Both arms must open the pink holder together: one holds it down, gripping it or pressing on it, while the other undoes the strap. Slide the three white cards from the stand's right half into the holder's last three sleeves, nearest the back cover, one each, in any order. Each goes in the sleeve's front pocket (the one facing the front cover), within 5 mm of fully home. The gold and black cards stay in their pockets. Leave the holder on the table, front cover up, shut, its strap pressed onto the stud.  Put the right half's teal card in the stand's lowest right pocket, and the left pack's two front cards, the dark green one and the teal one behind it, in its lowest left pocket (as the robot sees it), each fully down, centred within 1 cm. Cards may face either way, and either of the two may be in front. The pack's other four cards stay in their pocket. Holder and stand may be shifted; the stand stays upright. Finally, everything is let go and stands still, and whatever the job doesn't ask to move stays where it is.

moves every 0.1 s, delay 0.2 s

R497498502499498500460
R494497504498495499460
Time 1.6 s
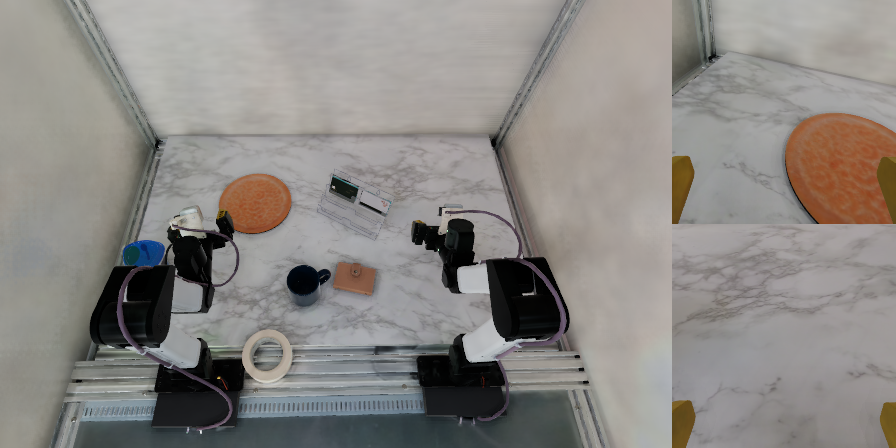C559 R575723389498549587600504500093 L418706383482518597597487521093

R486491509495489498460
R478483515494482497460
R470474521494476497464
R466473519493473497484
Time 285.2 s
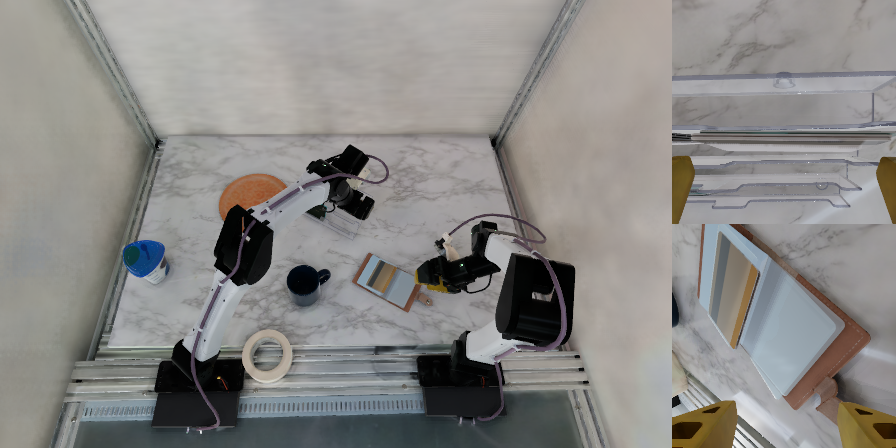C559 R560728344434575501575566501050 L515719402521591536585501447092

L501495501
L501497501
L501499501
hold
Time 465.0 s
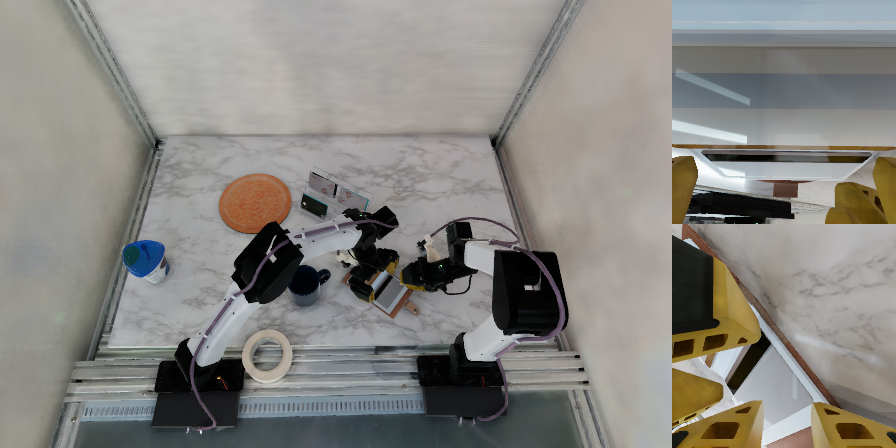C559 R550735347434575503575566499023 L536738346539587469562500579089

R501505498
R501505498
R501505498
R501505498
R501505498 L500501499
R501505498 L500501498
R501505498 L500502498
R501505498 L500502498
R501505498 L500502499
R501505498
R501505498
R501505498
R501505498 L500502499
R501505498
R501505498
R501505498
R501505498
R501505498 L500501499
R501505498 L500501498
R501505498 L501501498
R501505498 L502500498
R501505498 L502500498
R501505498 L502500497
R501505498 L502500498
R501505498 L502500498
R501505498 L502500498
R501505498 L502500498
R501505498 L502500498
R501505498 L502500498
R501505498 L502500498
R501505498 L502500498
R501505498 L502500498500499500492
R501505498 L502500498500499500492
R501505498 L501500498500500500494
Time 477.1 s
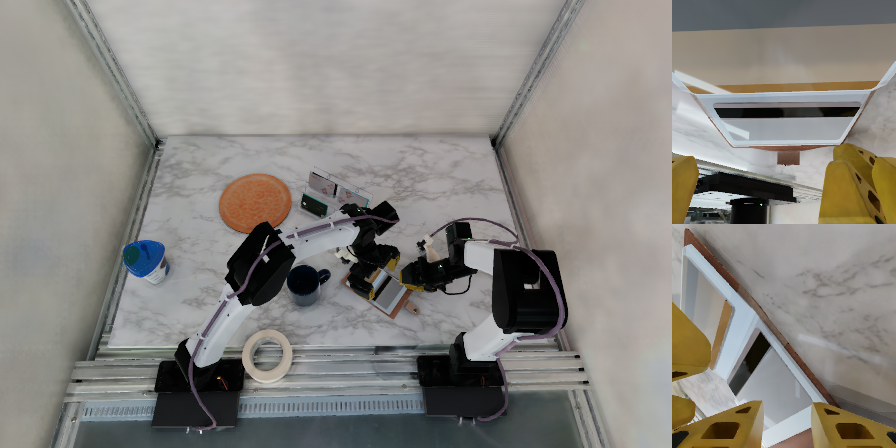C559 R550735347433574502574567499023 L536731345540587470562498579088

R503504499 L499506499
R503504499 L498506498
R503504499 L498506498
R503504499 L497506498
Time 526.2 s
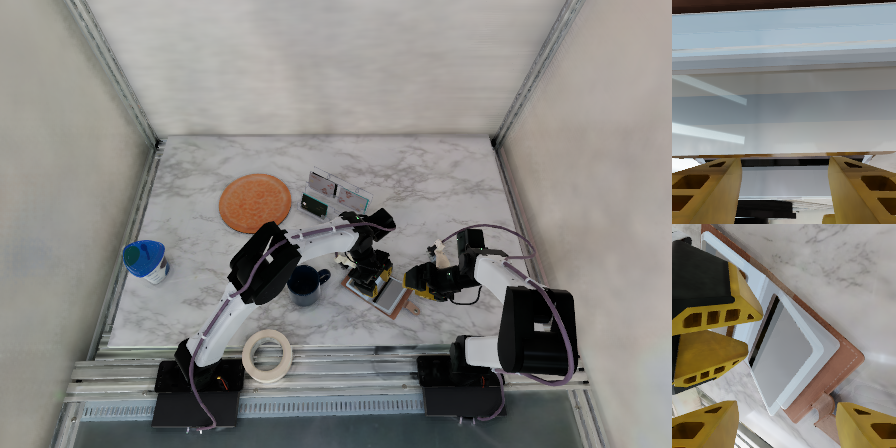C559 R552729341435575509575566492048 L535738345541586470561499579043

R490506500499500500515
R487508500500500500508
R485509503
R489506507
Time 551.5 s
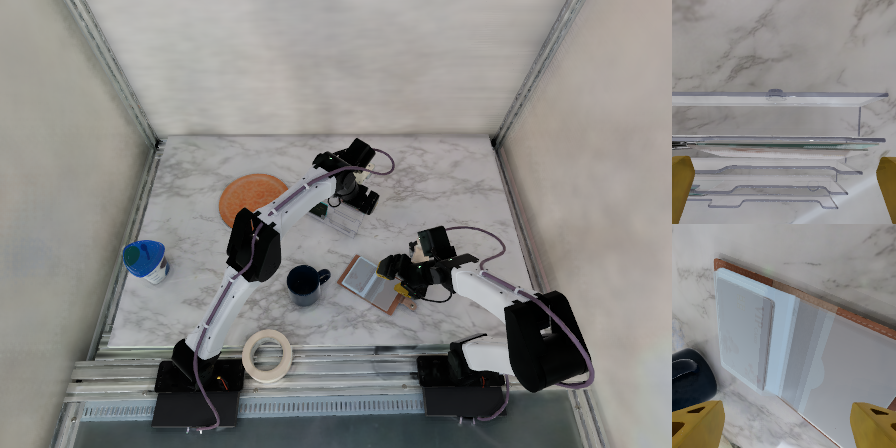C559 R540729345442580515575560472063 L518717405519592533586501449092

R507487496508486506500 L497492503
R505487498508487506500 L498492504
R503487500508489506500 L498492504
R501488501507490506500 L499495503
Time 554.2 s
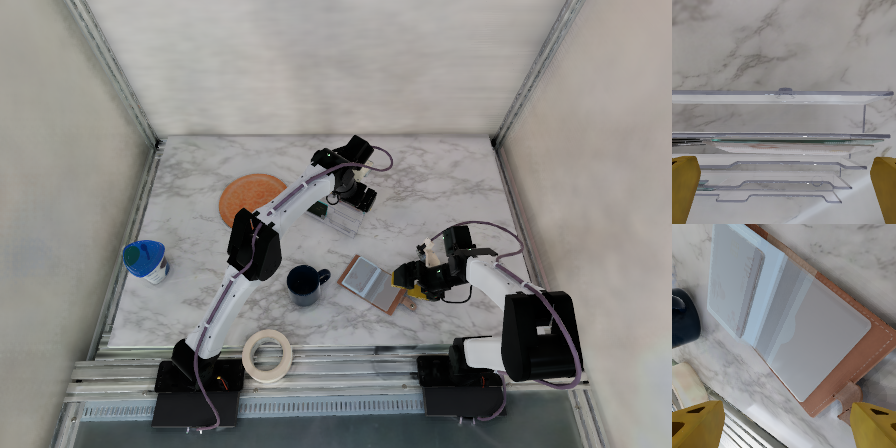C559 R546727341434575506575566493063 L517716405519593533586501449086

L502499500
L502500501
L502502501
L501503501
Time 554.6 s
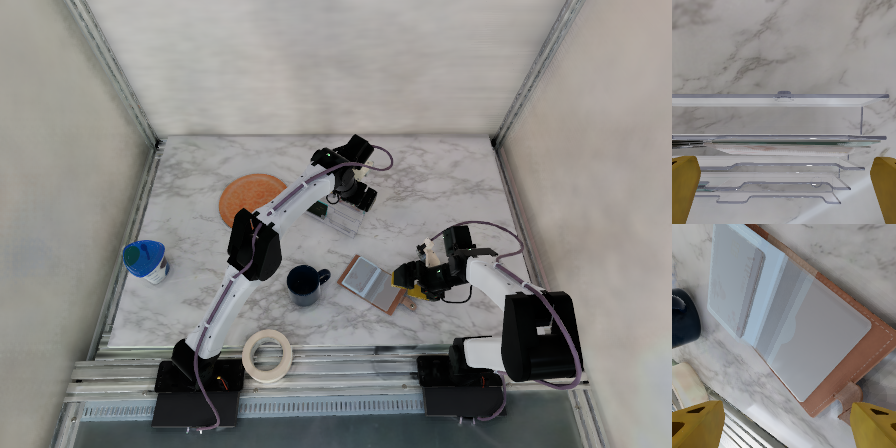C559 R546727341434575506575566493063 L517715406520592534586500449086

L500504500
L499503499
L499502499
L499501499
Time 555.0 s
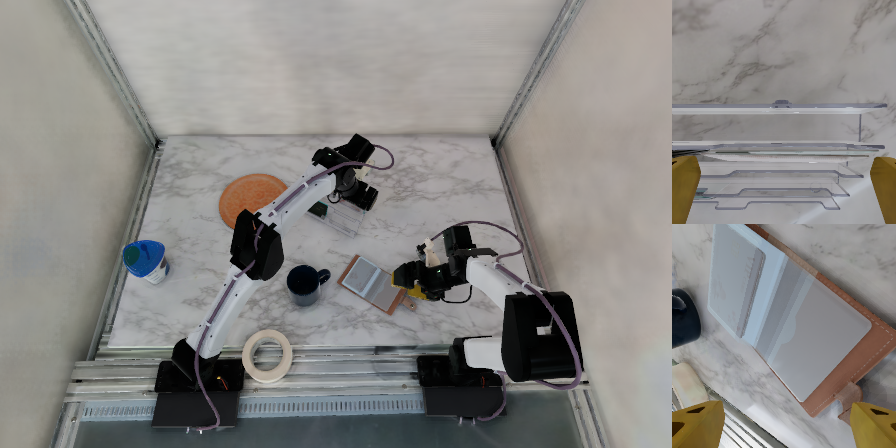C559 R546727341434575506575566493063 L518715406520592533586500448086

hold
hold
L499502499
L499503499
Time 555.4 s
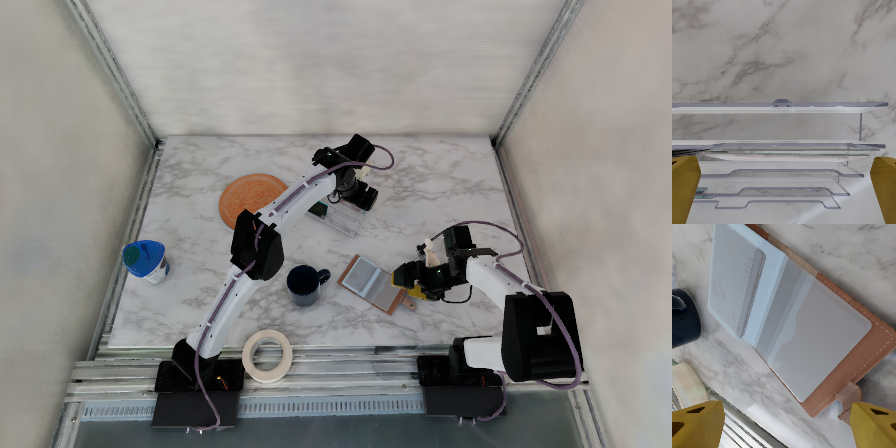C559 R546727341434575506575566493063 L518716406519592533586500448086

L499503499
L499503499
L499503499
L499503499
L499502499
hold
L501498501
L502493502
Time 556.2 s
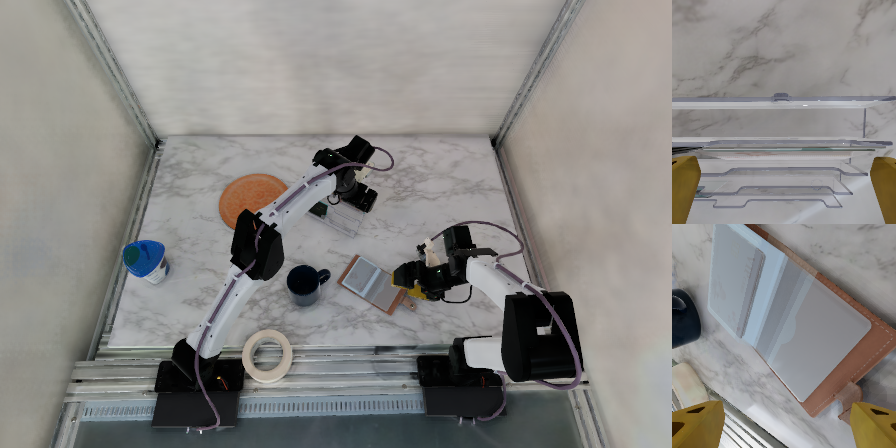C559 R546727341434575506575566493063 L517718405518593531586501448086

L502493503
L502493502
L501493502
L501494501
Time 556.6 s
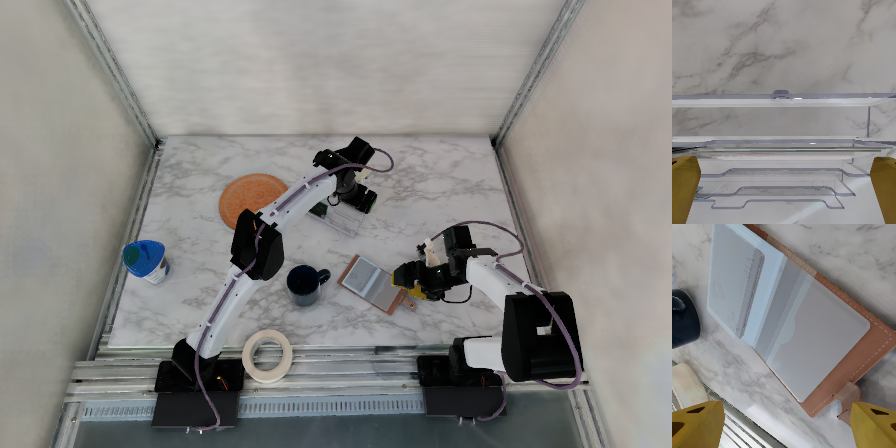C559 R546727341434575506575566493063 L517718406518593531586501448086

L501494501
L501494501
L501494501
L501494501
L501494501
L501494501
L501495501
L501495501
L501495501
L501495501
L500495501
L500495501
L501496501
L500498500
hold
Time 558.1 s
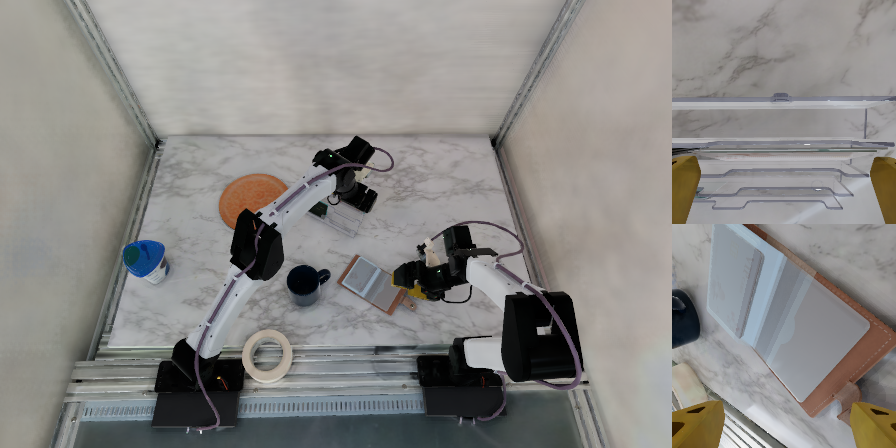C559 R546727341434575506575566493063 L518717406519593533586500448086

L499502499
L499502499
L499502499
L499502499499501501495
L499502499499501501495
L499502499
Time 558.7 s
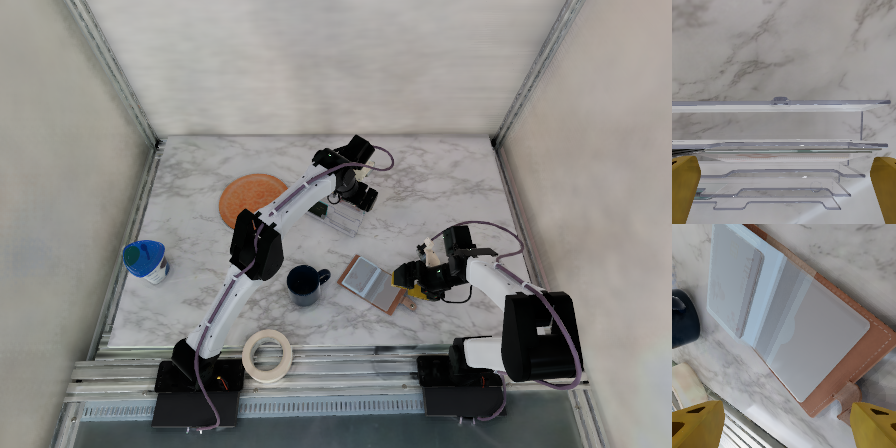C559 R546727341434575506575566493063 L518716406520592533586500448085

L499502499
L498503498
L498505498
L498507497
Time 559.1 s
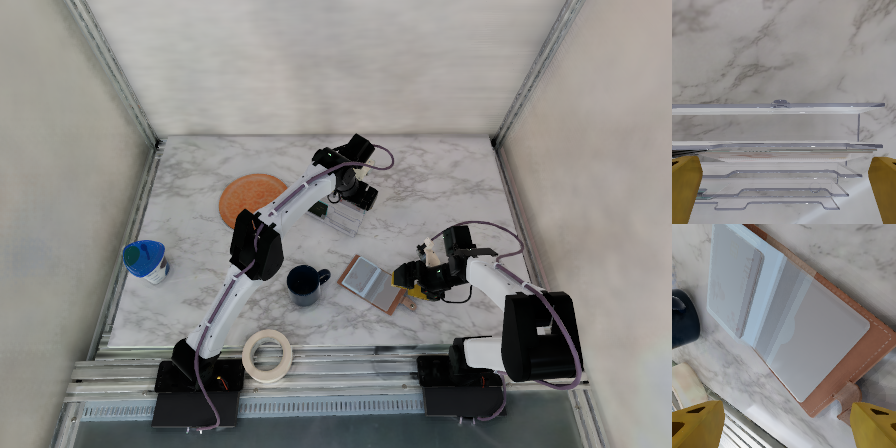C559 R546727341434575506575566493063 L518715407520592534586500448084

L499504498
L500502500
L500502501501500500500
L500509500501500500500
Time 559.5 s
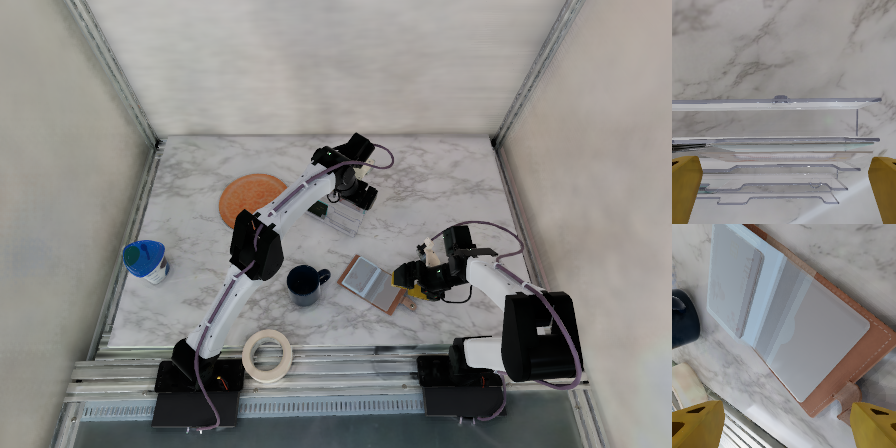C559 R546727341434575506575566493063 L518713406520592534585500448084

L498515498502500500500
L501500501506500497500
L502490503507500496500
L505490505506500496500
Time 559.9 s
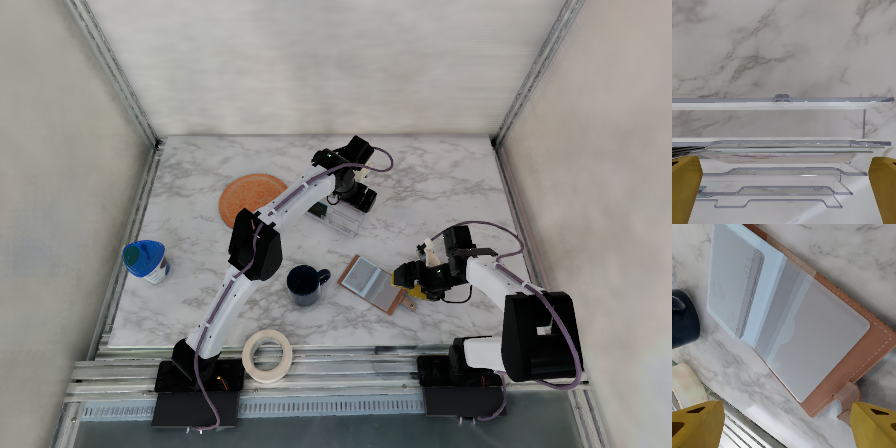C559 R546727341434575506575566493063 L517717405519592533585501448084

L505491507505500496500
L504493505504500497500
L504493504504500497500
L504493504504500497500
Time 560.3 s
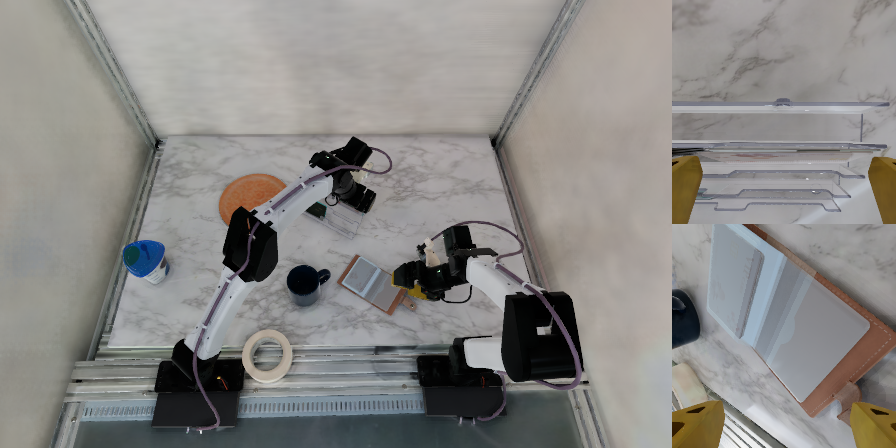C559 R546727341434575506575566493063 L517716405521591535585500448084

L503493504503500498500
L503494504503500498500
L502495502
L501496502
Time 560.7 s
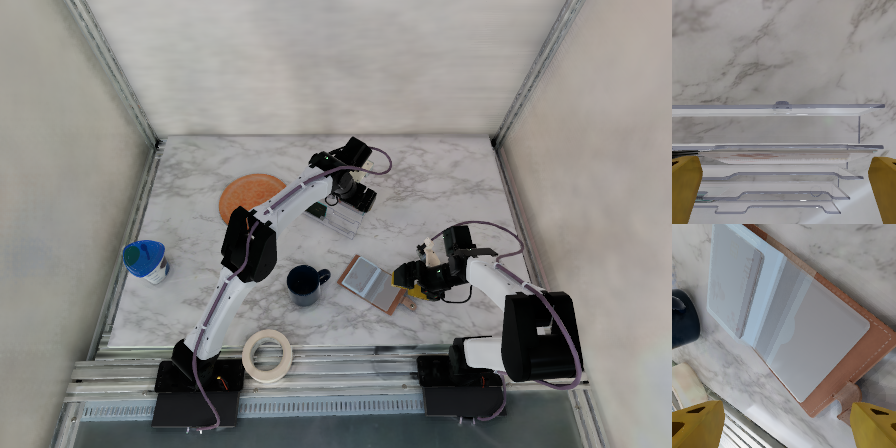C559 R546727341434575506575566493063 L517715406522591536585500447084

L500498501
hold
L499503499
L498503499
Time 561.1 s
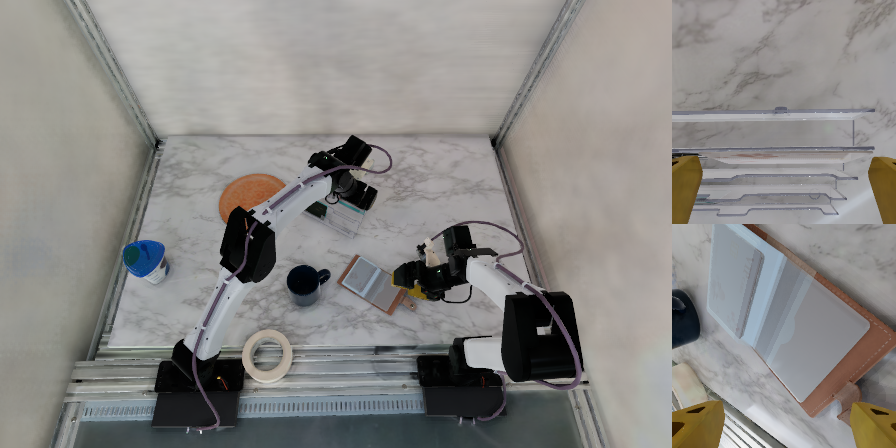C559 R546727341434575506575566493063 L518713406524589538585500447084

L498503499
L498503499
L499503499
L499503499
L499503499
L499502499
L499502499
L499502499
L498502500
L498502499
L499502499
R504506502500498499460 L500493501499499501495
R508512505500495498460 L501484503499499501505
R511518508500493498460 L502478503
R513522508501491497476 L503488501
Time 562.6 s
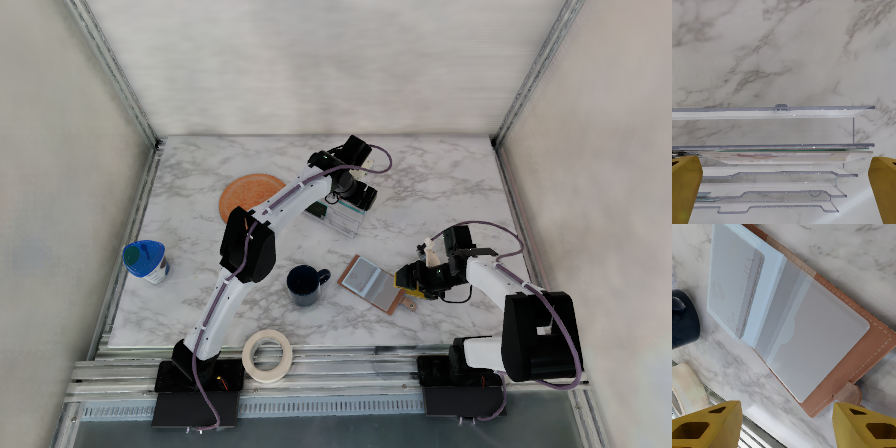C559 R547727342434575506575566493024 L518709407524589539585500447084

R512521507502490497487 L499512489494499505500
R511519507503489497500 L497527482492499506500
R509515506503491498500 L498533476492499506500
R507512503503492498500 L502520474496499503500
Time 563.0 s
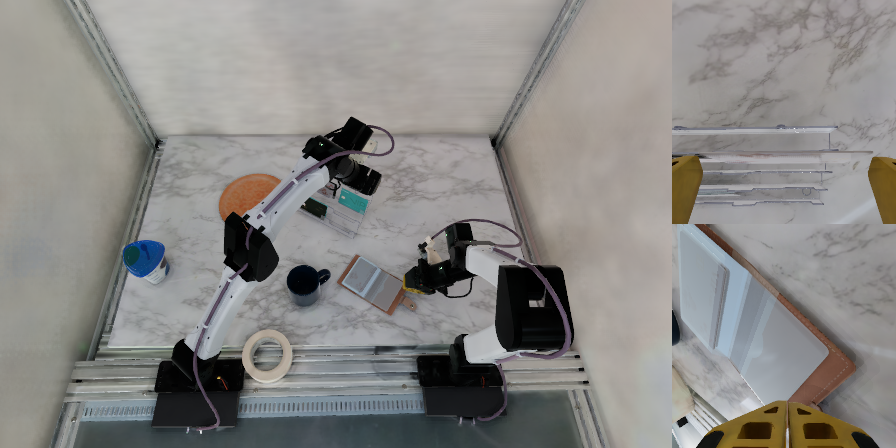C559 R550733345436577501577564496000 L519702407525588541585500447084

R504510500502494499500 L510494480502498497500
R503510499502495499500 L514479485506497494500
R502513498501497499500 L514479488506494493500
R502515498 L510489486502491494500
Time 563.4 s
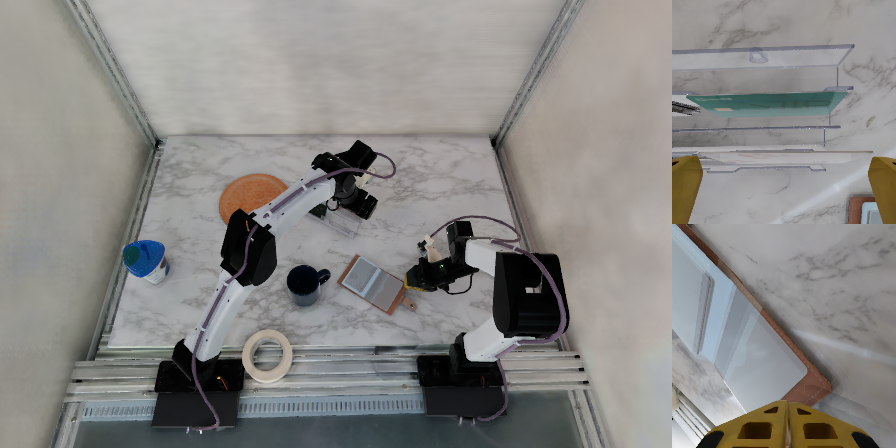C559 R551735346437577499577563501000 L518711397519593532584501446084

R502516497 L508498485498487495500
R502517494 L507502484495484495500
R501515492498498500500 L506502482493481495500
R501513490498498500500 L504503479490478495500
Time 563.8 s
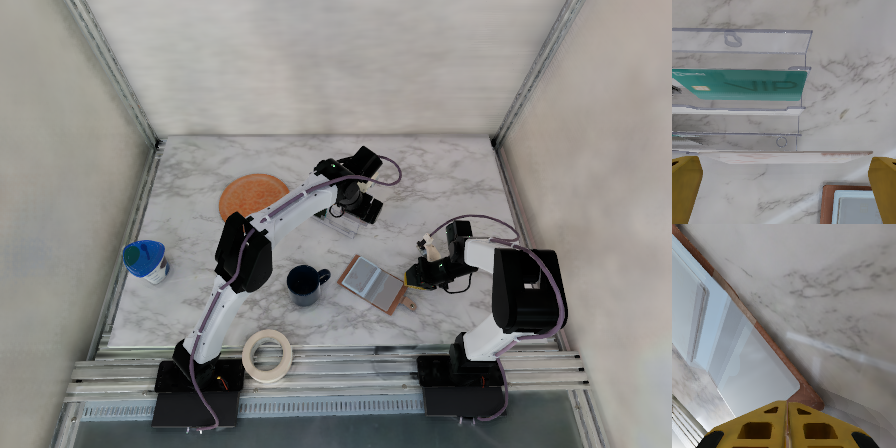C559 R551736348437578501578563503000 L520710392520592533588498453084

R501512489497498500500 L502505476488476496500
R501511488497498500500 L500507474486474497500
R501511487497498500500 L500508474485474497500
R501511487497498500500 L501509474484473497500
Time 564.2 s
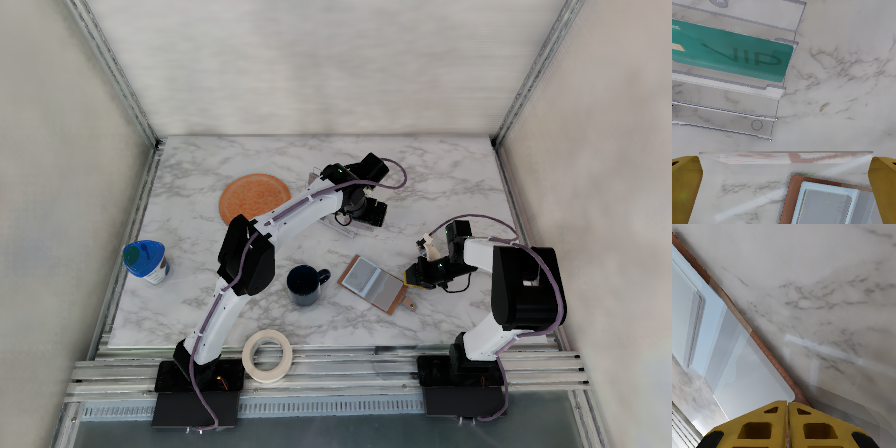C559 R551737349437578502578563503000 L522712386518594528595491472084

R501509489497498500500 L503511474483473497500
R501506494 L505515473482474497500
R501504495 L505521471481474498500
R501504496 L504527469479475498500
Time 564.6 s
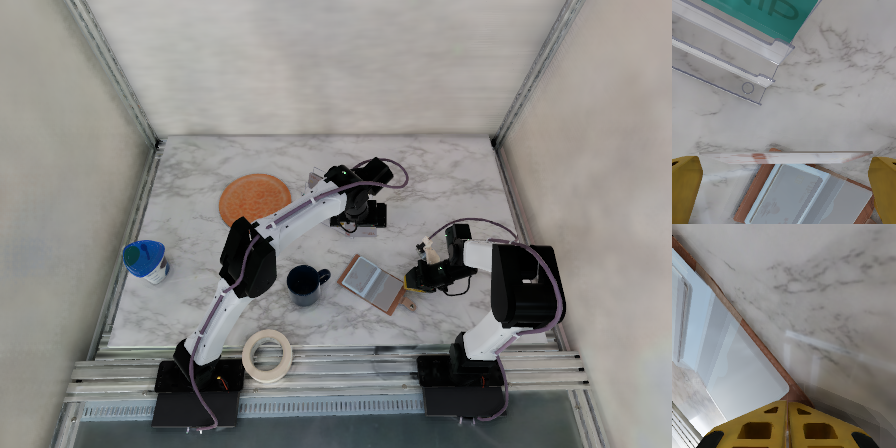C559 R552739347436577500577564504000 L522710380516596523599484497084

R501504496 L504530469478475499500
R501504496 L503531469478475499500
R501504496 L502534468477474500500
R501504496 L502535466477475501500
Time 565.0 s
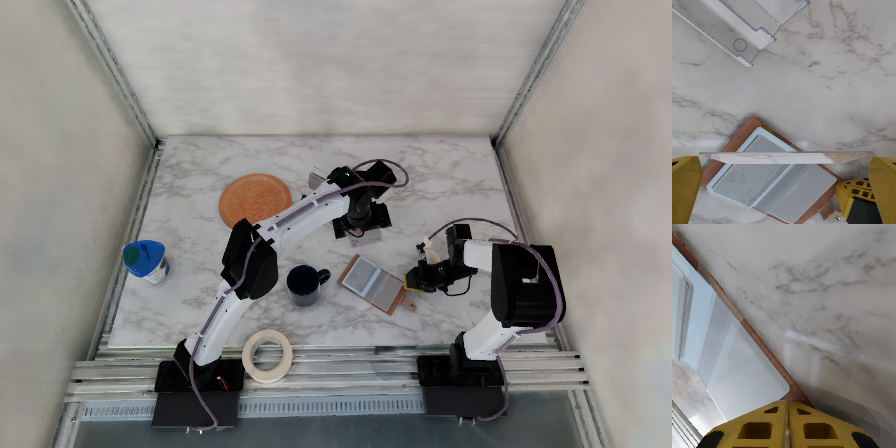C559 R552739347436577500577564504000 L523712375518597514595479521084

R501504496 L501536464476475501500
R501504496 L501536464476475501500
R501504496 L501534465477475501500
R501504496 L504528468479474499500
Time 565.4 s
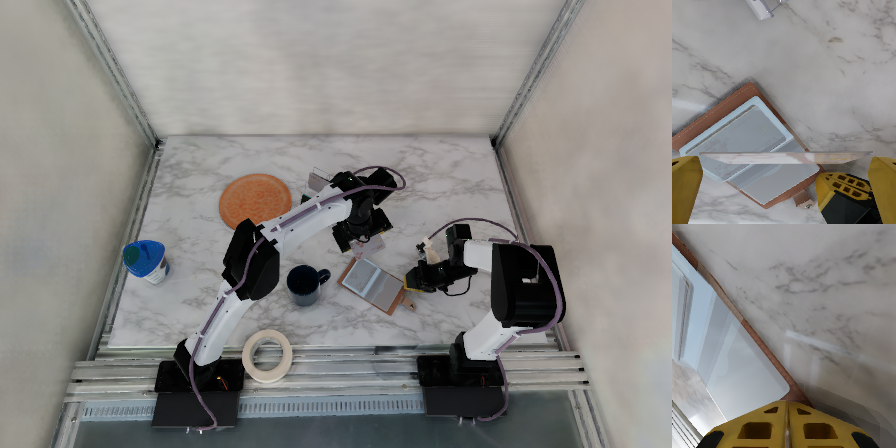C559 R552739347436577500577564504000 L523718367519598503587482546084

R501504496 L506523471481476498500
R501504496 L508517475483478497500
R501504496 L509510479486481496500
R501504496 L508504484490486496500
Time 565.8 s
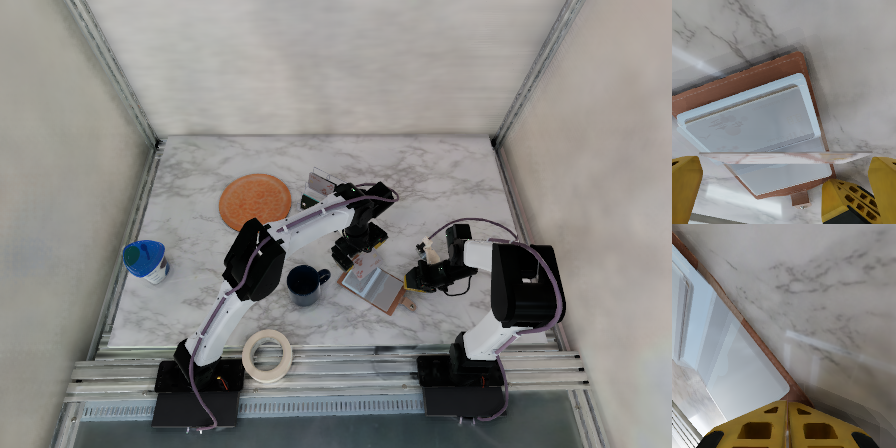C559 R552739347436577500577564504000 L523726360519598491575492566084

R501504496 L507502485491489497500
R501504496 L507498485492490496500
R501504496 L507498485491489496500
R501504496 L505499483491489497500
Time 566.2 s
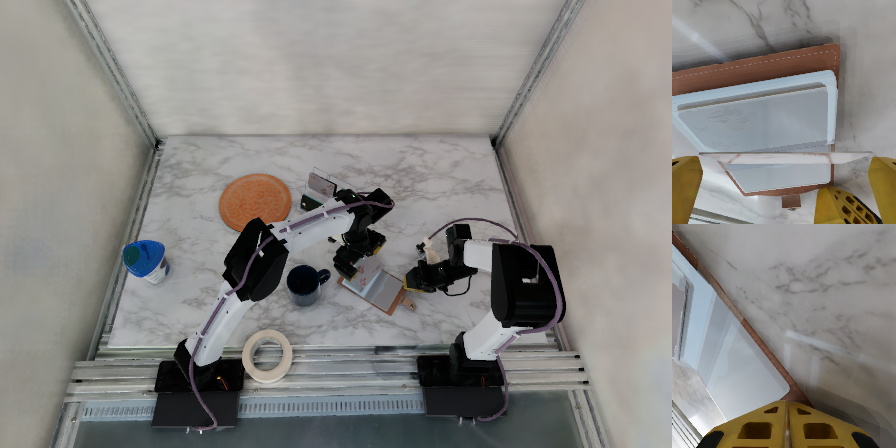C559 R552739347436577500577564504000 L524729357522597487566495575084

R501504496 L506499484491489497500
R501504496 L505498486493492497500
R501504496 L505496488494495497500
R501504496 L505494491495497497500
